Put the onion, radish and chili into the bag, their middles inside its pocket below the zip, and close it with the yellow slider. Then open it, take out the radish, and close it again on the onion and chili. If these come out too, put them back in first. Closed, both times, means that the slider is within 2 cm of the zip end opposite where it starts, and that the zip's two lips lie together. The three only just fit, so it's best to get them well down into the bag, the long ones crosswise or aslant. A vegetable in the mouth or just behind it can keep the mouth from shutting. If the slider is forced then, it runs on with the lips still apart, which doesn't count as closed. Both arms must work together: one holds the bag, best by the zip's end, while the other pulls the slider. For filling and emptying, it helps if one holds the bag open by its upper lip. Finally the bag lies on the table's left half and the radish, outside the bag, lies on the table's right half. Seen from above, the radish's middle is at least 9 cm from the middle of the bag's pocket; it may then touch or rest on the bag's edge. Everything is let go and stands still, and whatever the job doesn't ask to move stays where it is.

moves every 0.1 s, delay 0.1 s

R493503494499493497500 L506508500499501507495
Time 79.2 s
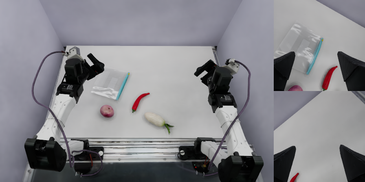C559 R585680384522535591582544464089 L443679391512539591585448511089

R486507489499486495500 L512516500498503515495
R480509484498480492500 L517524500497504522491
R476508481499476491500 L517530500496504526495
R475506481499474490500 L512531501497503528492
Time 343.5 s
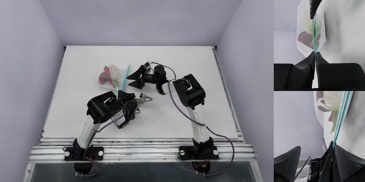C559 R483720397404511525511599498069 L470733386485514598524597490003

R528504509499500500489
R531504510499500500491
R535504514499498499489 L501501499
R533502515499496499489 L502501499
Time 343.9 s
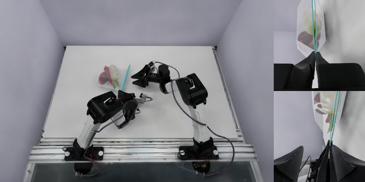C559 R492721402405512529511599497056 L470733386485514598523597490003

R522502508499495499493 L502501499
R518503516499493498493 L504500498
R516506524498491497494 L506500497500501500498
R518510533497490496489 L510499495
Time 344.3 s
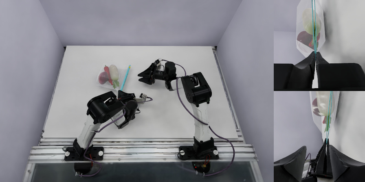C559 R499721407404513526513599497043 L470733386485515598523597489003

R521516535494489495493 L513497494500502499498
R517519521493491495495 L512497496
R515520517491491495493 L513496496501502499498
R512519512491490496494 L513495497502502498498
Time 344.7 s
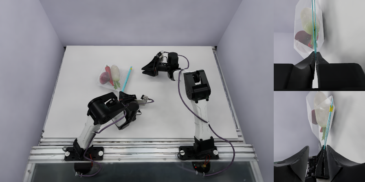C559 R506723419404518522518598497035 L472733384486516598521597488003

R509515514492491497495 L514495498502502498498
R508515512493491497493 L514494498502502498498
R511515509492493497494 L513494499502502498498
R511513508493493498500 L512494500502502498498
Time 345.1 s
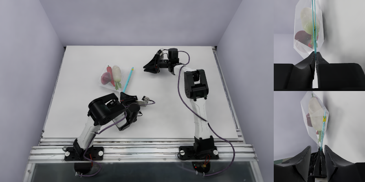C559 R508726426404522516521598496024 L474733383487516598521597487003

R509511504493493498500 L512494500502502497498
R507510501493494499500 L512493501502501497498
R505509499493494500500 L512493501502501497498
R504507497494495501500 L511493501502501497498
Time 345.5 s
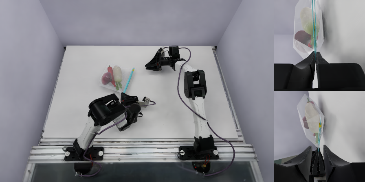C559 R510727430404525514524597495024 L475733382488516598520597487003

R502505496495495501500 L513493501502502497498
R502504494495496502500 L515492500502502497498
R501501494496496502500 L517492499502503496498
R500501494497497502500 L516491500502502496498
